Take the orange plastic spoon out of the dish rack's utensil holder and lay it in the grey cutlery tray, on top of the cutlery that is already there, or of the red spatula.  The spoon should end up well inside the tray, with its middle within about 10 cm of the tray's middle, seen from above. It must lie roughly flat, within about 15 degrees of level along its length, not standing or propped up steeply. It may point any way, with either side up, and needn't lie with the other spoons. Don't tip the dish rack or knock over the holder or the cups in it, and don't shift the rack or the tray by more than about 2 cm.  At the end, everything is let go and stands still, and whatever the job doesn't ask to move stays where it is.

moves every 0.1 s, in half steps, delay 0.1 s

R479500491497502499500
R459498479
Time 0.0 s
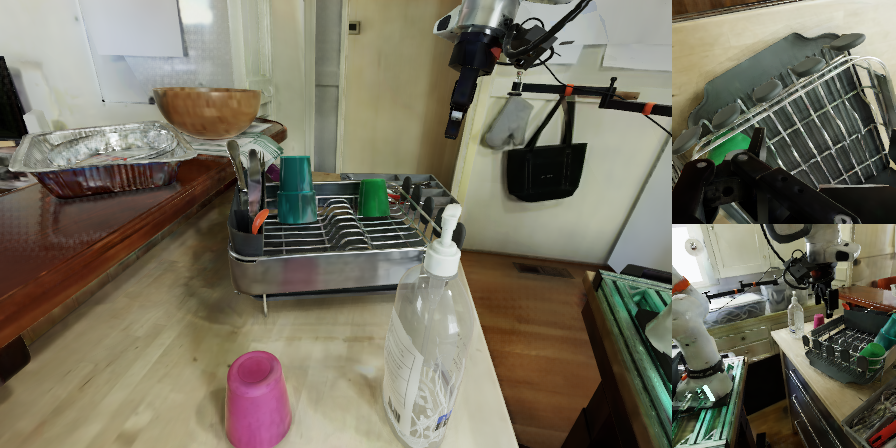C526 R550534401483597481471477407085e659438353

R425498463488512495500
R393494451480522493500
R367496445468534488500
R355498443462540484500
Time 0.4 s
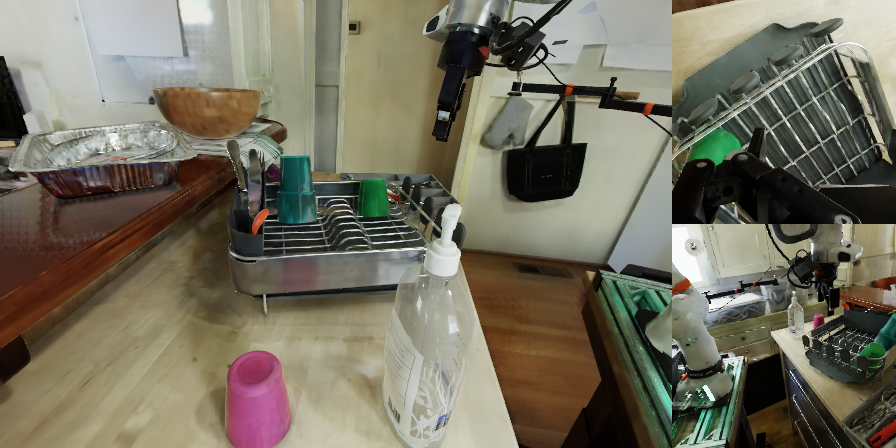C526 R542534396483596477465472410085e654438354

R348502444457544480500
R345504446454546479500
R342504445454546479500
R342506445454546479500
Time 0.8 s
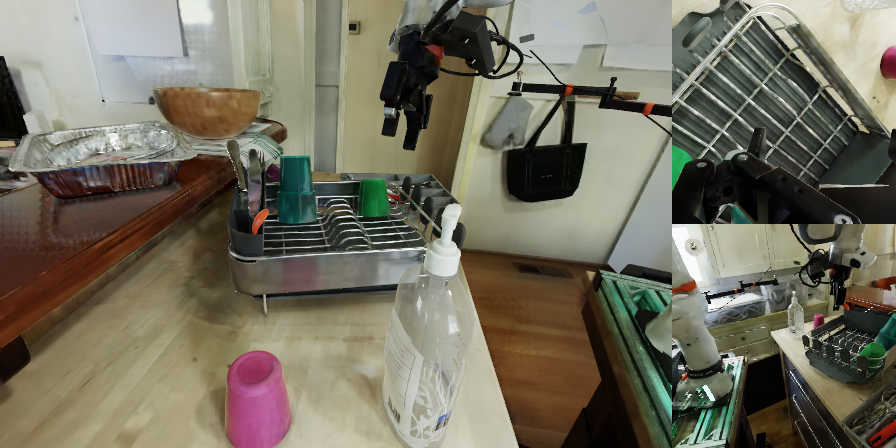C526 R523535386482591462445459427085e637439359

R342508445454546479500
R343510442453546480500
R346516440453544480500
R350520439453544480500
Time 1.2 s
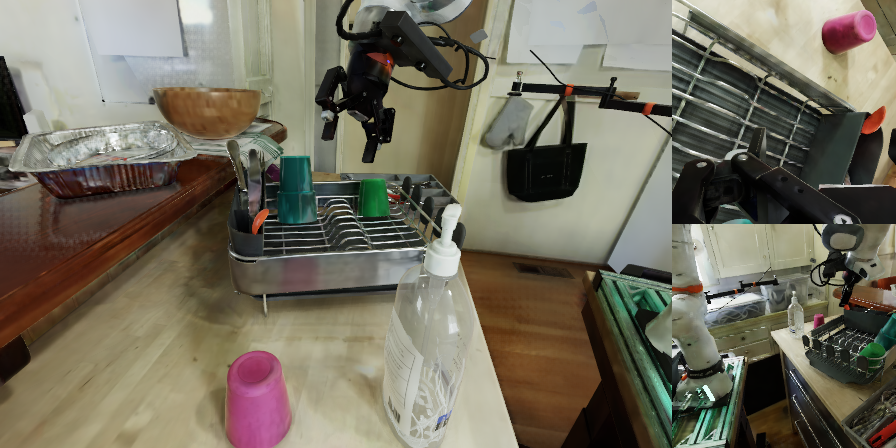C526 R500537376478580445425450457085e618446364

R364528440463534482500
R380532440472526486500
R407532446481516490500
R428530453488510495500
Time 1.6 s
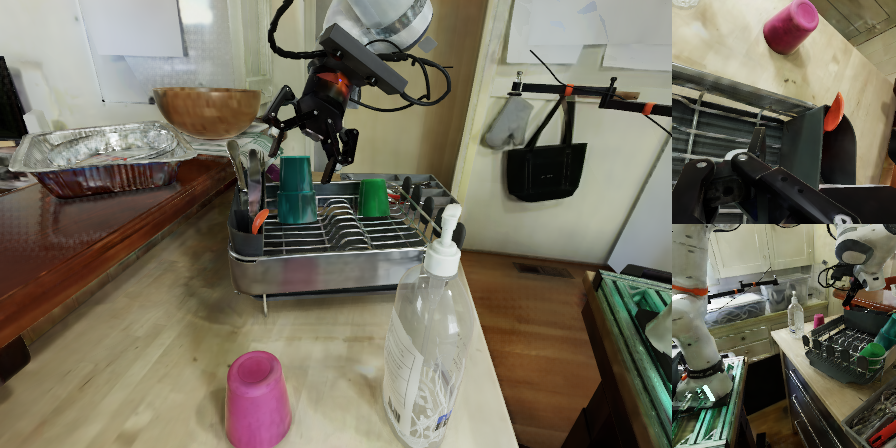C526 R484543367475573436417450476085e606452366

R451516472495506498500
R465504487497506499500
R476494497497506499500
R480488502498506501500
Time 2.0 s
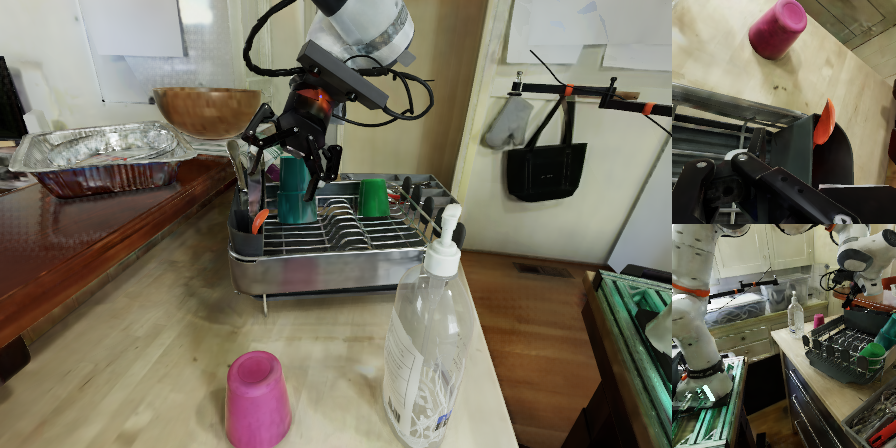C526 R480547364475572435416451477085e601456366

R482490501
R482492501
R487494501
R491498500
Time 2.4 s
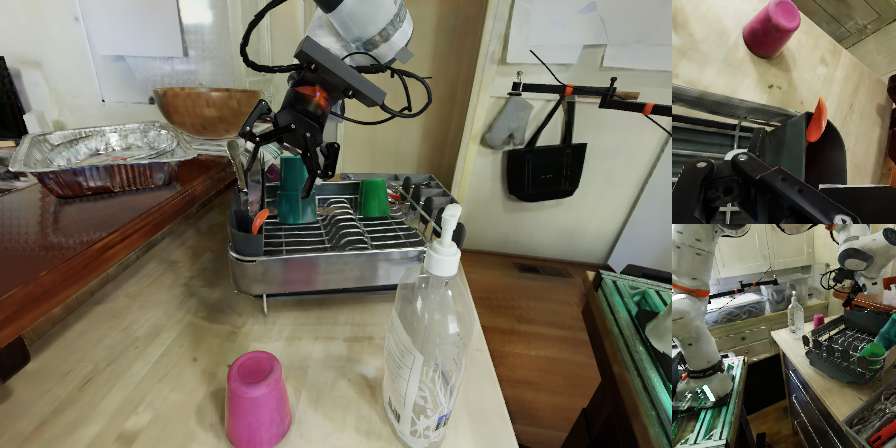C526 R478545364474571435416450479085e601456366

R493500499
hold
hold
hold
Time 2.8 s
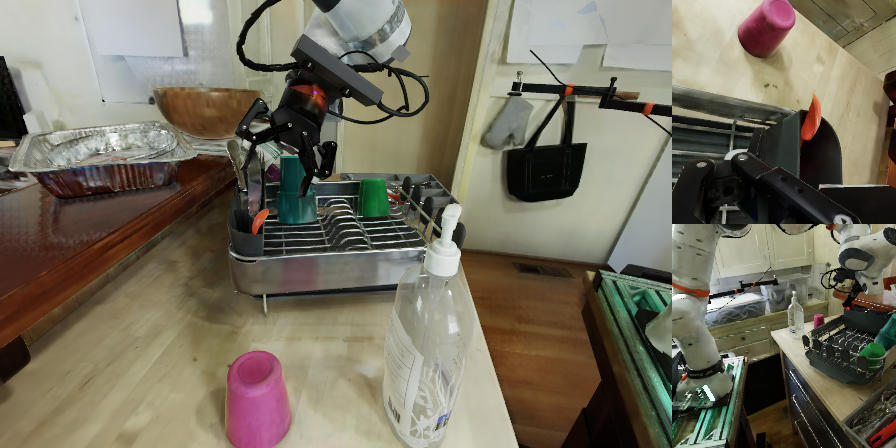C526 R477545364473571435416450480085e600456366

hold
hold
hold
R498510492500500500489
R495520482500500500489
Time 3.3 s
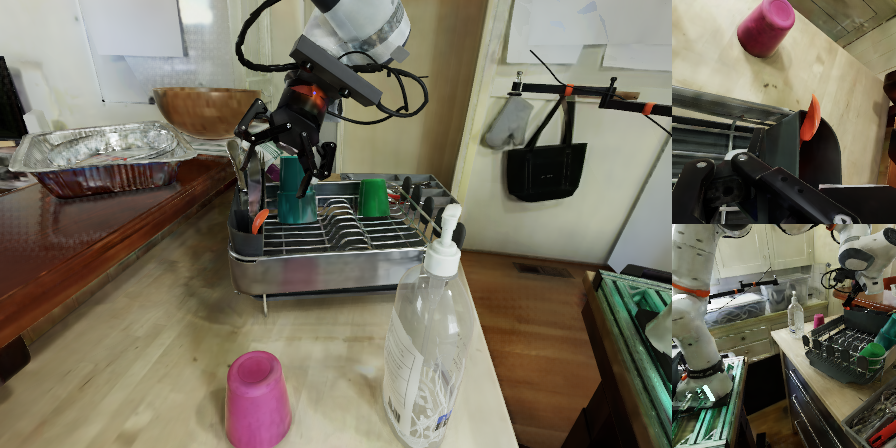C526 R477545364473571435416450480084e600457366

R489530472500500500478
R488540466500500500486
R490540465500498500473
R492536468500498500482
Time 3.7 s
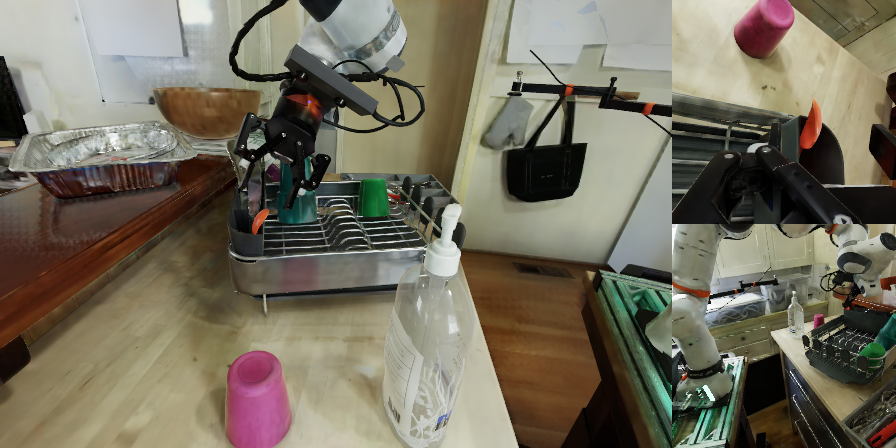C526 R475549360473571435416450480061e598458365

R494528476500498500472
R495520482500500500478
R497510490500500500460
R499504494499500503464
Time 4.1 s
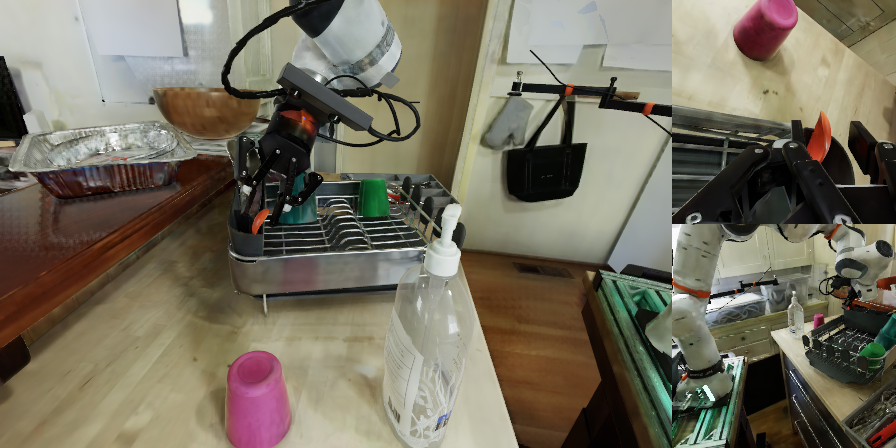C526 R474554356474572435415451480032e596459364

R501500497499500503468
R501498497498500501474
R504500498500498500483
R504500498500498500491
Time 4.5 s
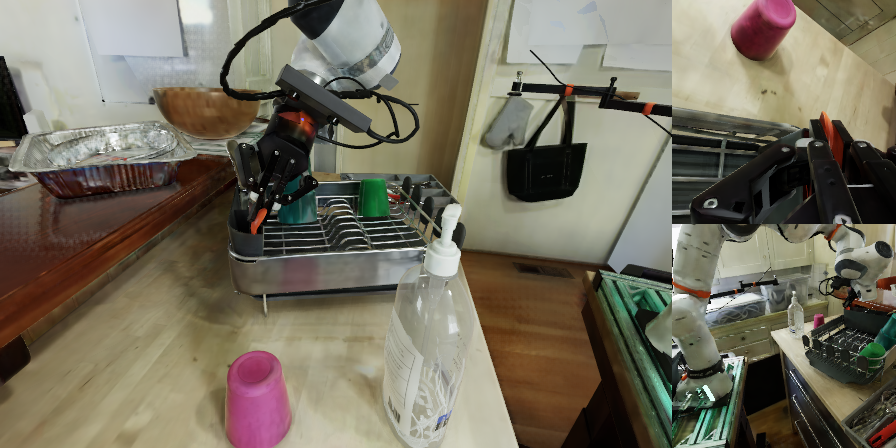C526 R474554356473572435415451480008e596459364

R504500498500498500492
R504502498500498500492
R504502500
R504502500
R504502500
R504502500
R504502500
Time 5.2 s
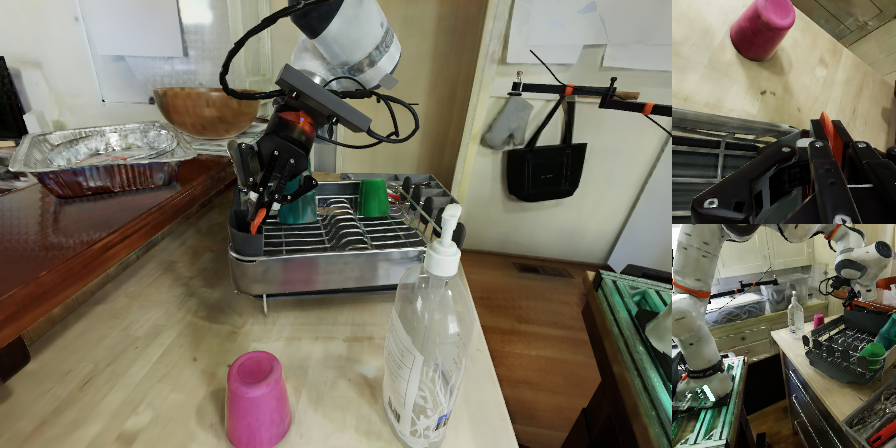C526 R474554356473571435415451480008e596459364

R504502500
R504502500
R504502500
R504502500
R504502500
R504502500
R504502500
R504502500
R504502500
R504502500
R507488496
R510476492
R514448488
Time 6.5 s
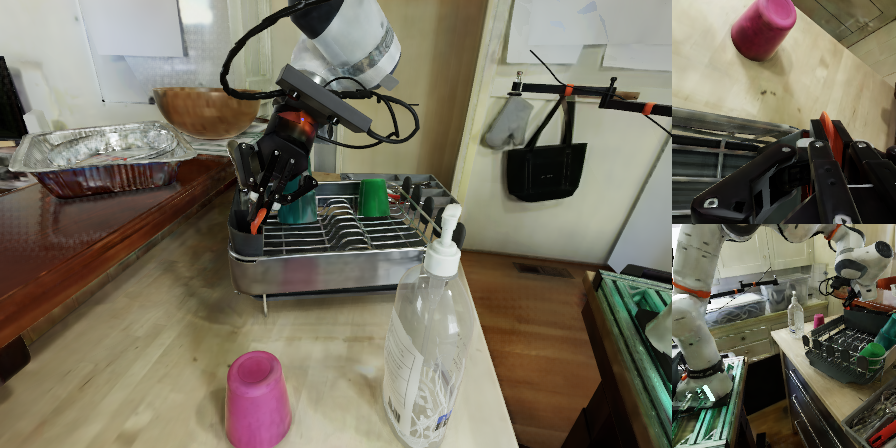C526 R474554356474572435416450479008e597459364

R517422481
R520386482
R523358483
R531336490
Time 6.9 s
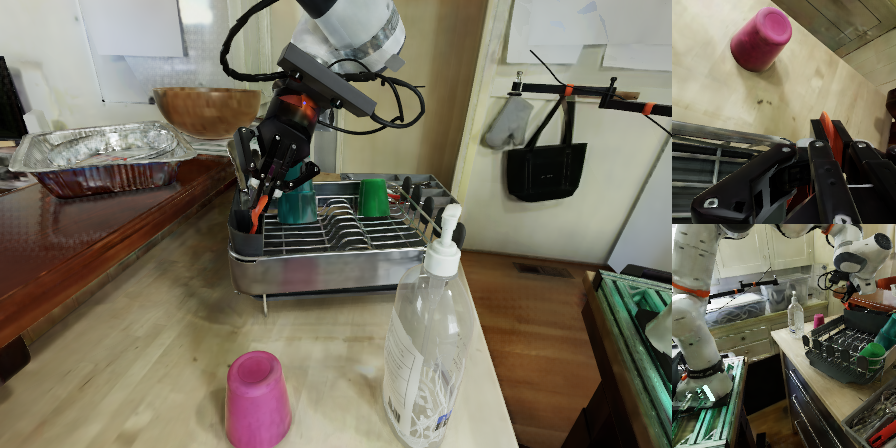C526 R475546354475572435416450477008e600456363

R538322498499506498492
R559350536501504502492
R579380573505504504492
R595434610510502510492
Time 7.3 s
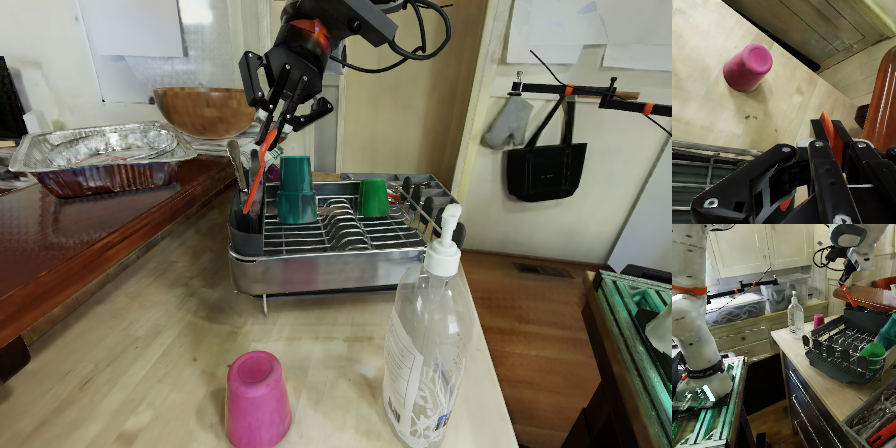C526 R480524354475572436417450476008e609450362

R607474628516498516492
R611502631520494521492
R611514628522490524492
R606518627524490528492
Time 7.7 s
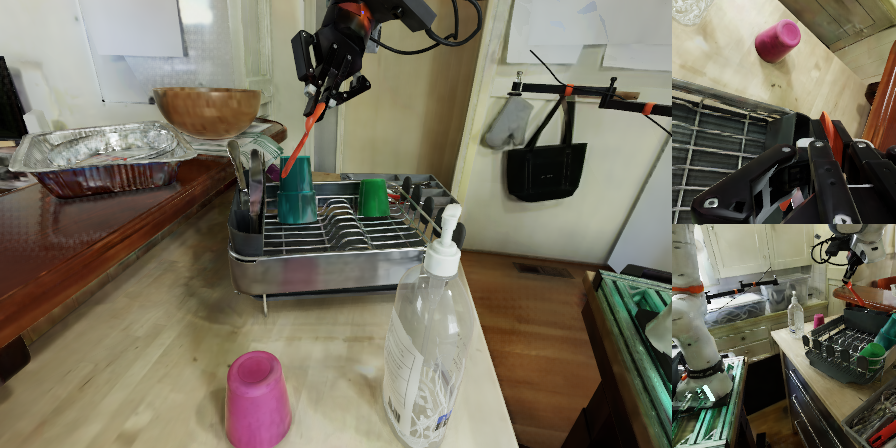C526 R496521376471577442422447468008e621444363

R601520627526492531492
R597520627529492532492
R597522627529492532492
R595522628529492532492
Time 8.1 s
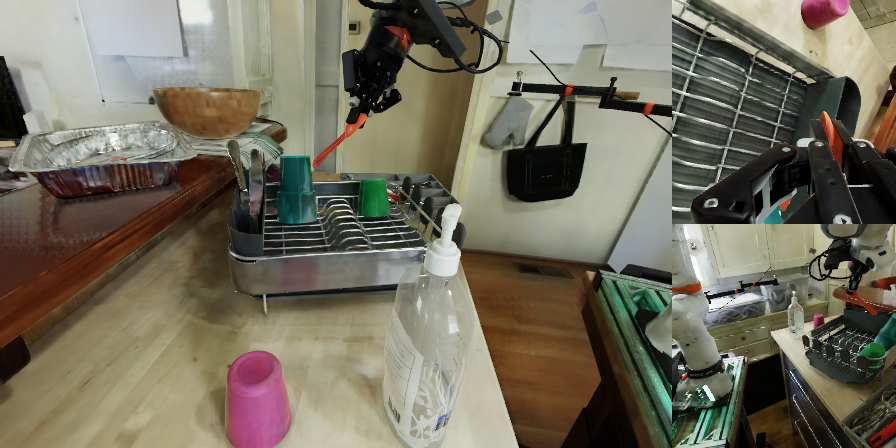C526 R509526394466579450430443458008e629441364

R594524631529492532492
R593526632529492532492
R589528634531492531492
R585530634530492534492
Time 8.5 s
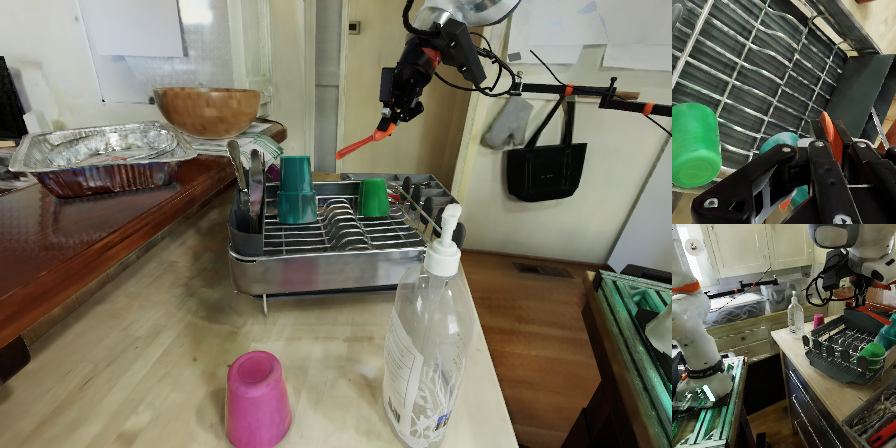C526 R526533416457581460442441444008e636440365

R580530634530492534492
R574534635528492535492
R569536638528492535492
R563546644530494534492
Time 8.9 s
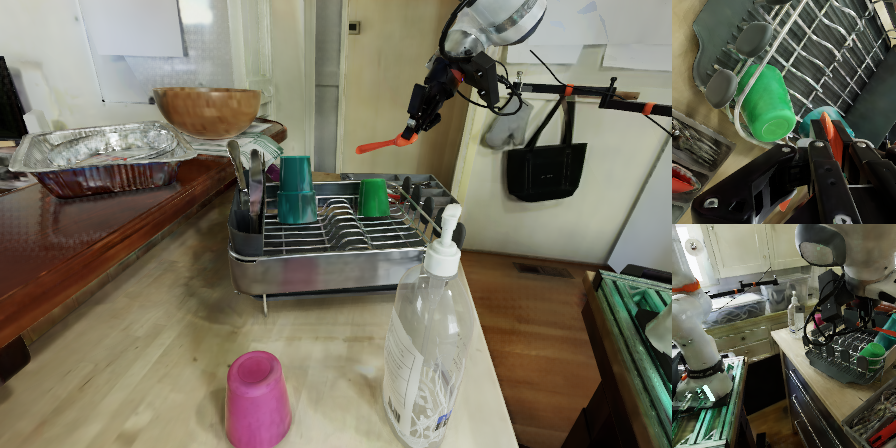C526 R539539432450580466453442433008e638440367

R558556648530494534492
R551570648531494531492
R547582648530494529492
R535598643527496524492
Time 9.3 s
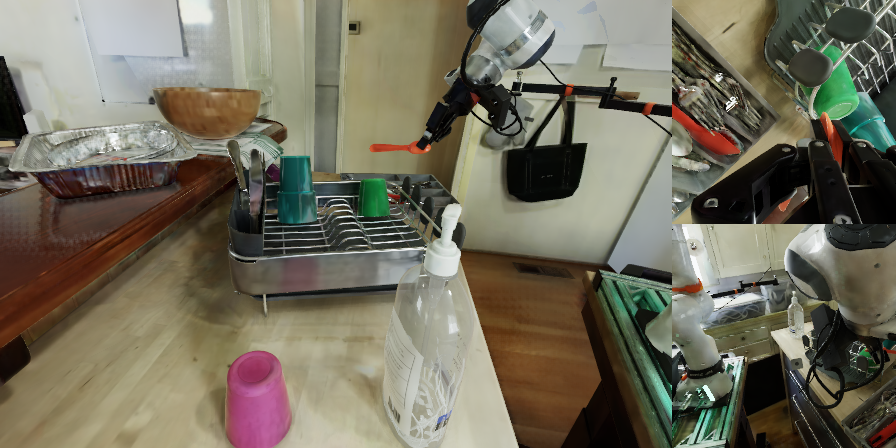C526 R551549450440576473465445424008e635442373

R525610637522498520492
R511618615514498513492
R500620596509500509492
R488604575507500508492
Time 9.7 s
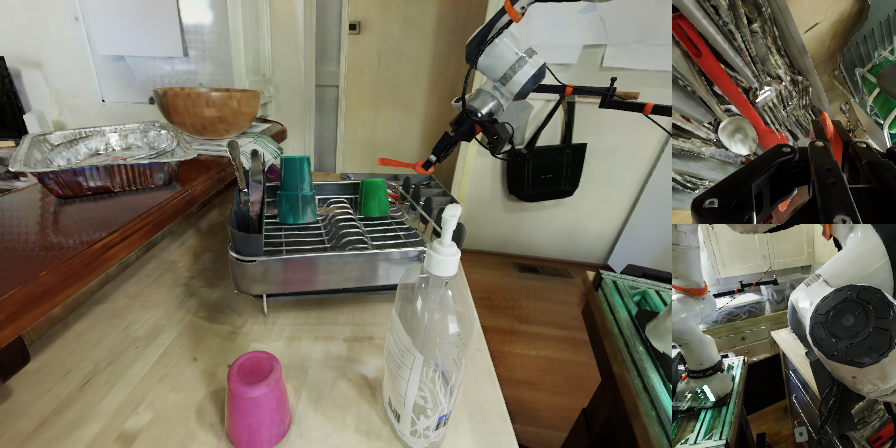C526 R558567464435573478470450419008e626449384

R481590561504502507492
R479562548504502507492
R478540544505502509492
R480514538505504509492
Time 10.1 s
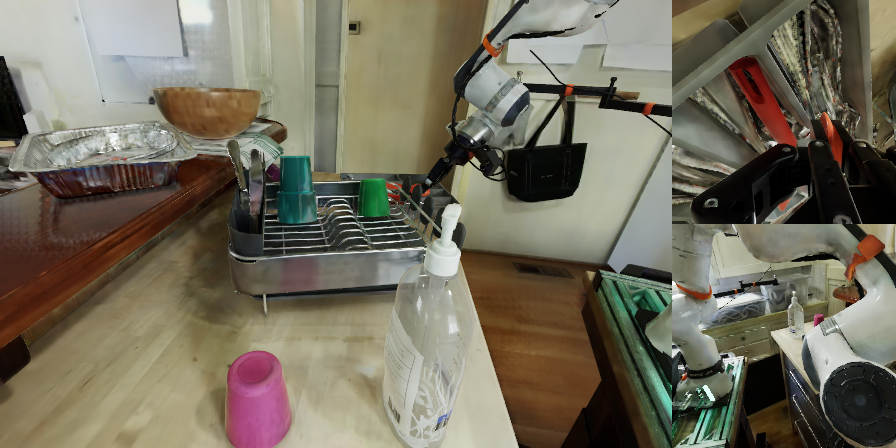C526 R559582468436573477471450418008e618456393

R483506536506504506492
R486504533505504504492
R486504533506504503492
R486504533506504503492
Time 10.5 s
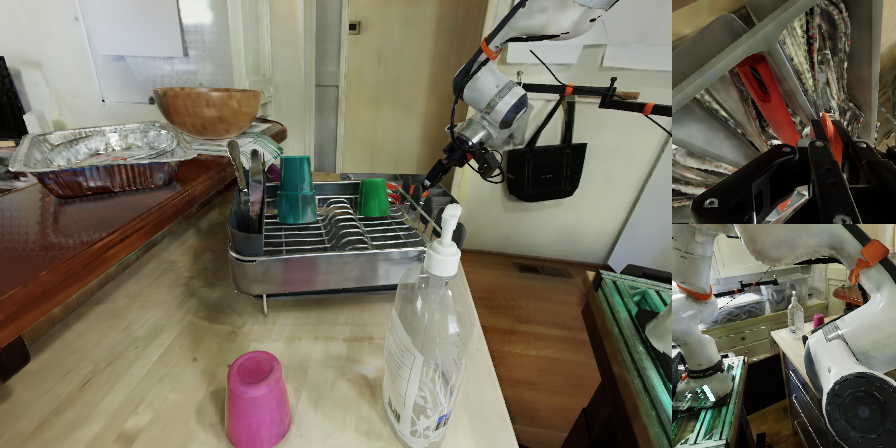C526 R558582468435572477473449418008e617458394

R488504532505504504492
R488504532505506504492
R490504528505504504492
R494504522
R495502516
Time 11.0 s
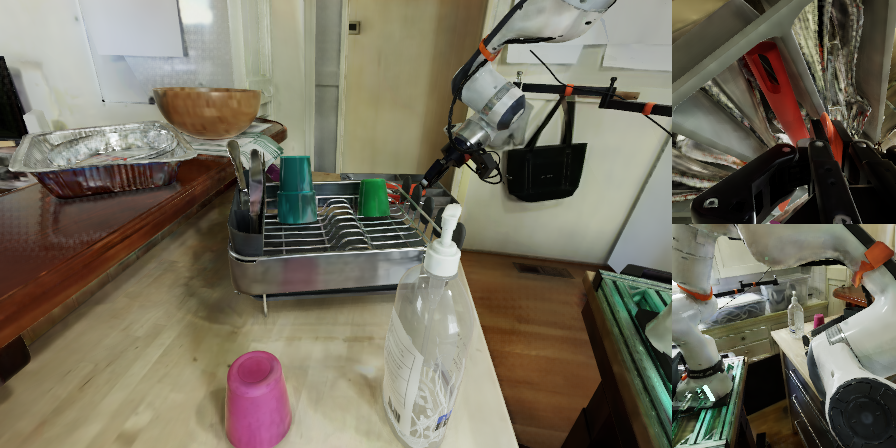C526 R557583471433571479472450418008e616459395

R497502511
R498498508
R497492506
R498488505
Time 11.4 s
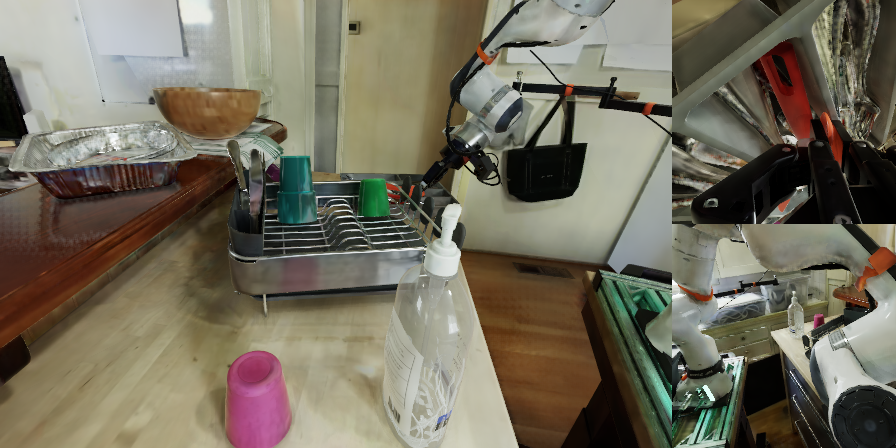C526 R557584472433572479472450418008e616460396

R500490504
R501492502
R500492500
R501494497
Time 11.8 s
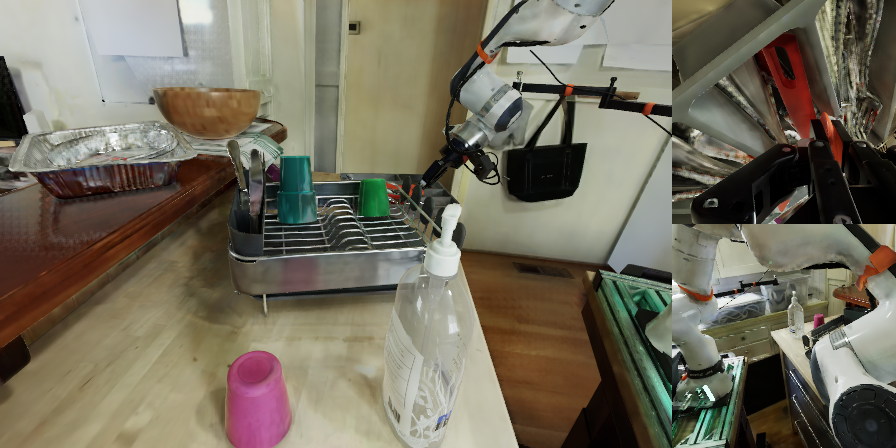C526 R556584473433571480472451418008e616460396

R501494497
R501494497
R500494496
R500496496
R502498495
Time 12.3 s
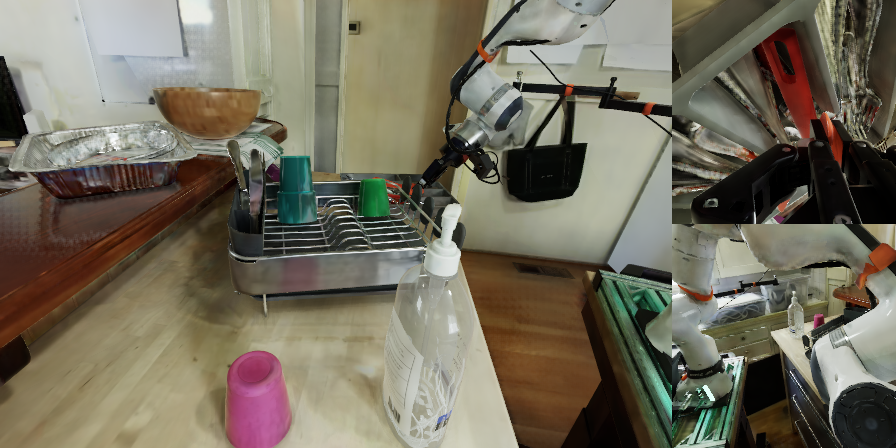C526 R556583473433571480472451417008e616460396

R502502495
R503502494
R502502495
R503500496
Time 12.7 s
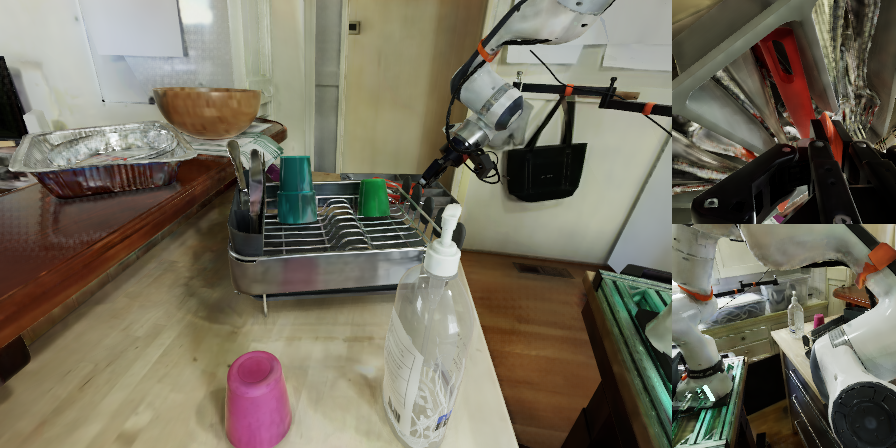C526 R556583473433571480472451418008e616460396

hold
R499496494500500500515
R496492489500500500515
R503484489502500499525
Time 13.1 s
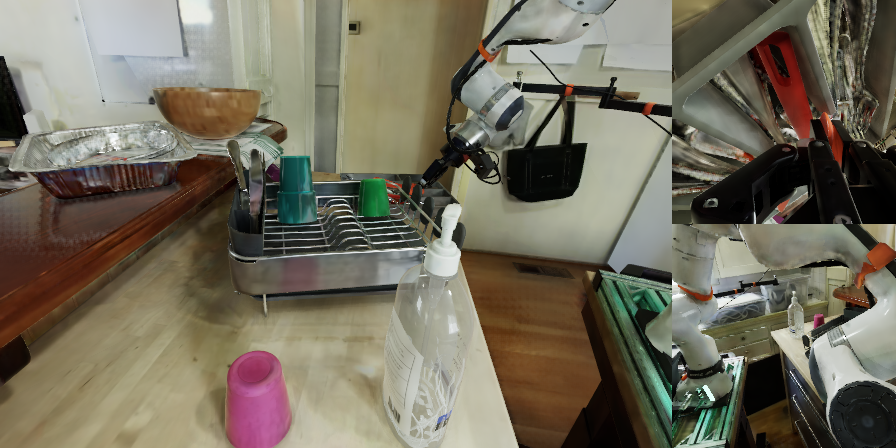C526 R556583472433571480472451418016e617459395

R511476492501500497517
R529452498501500497522
R542434502499500498514
R550404504498500496529
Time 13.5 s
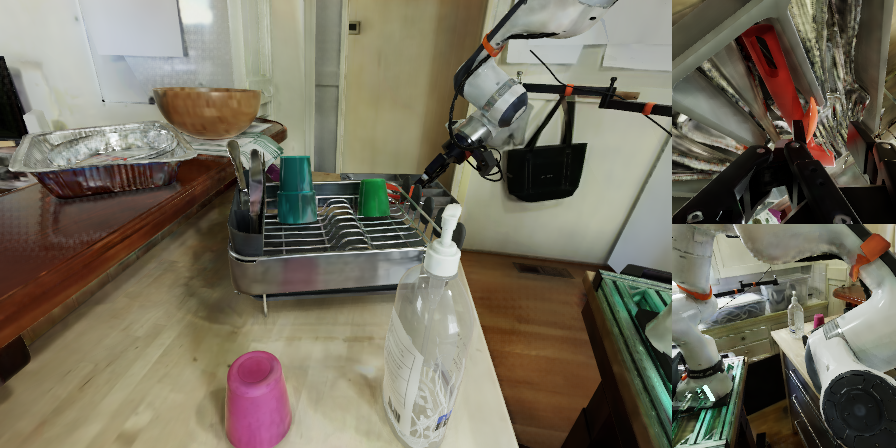C526 R558578472432571482472452417042e620456393

R551382502496500497521
R538378495495498498527
R528386489493498499519
R519416485492498498519
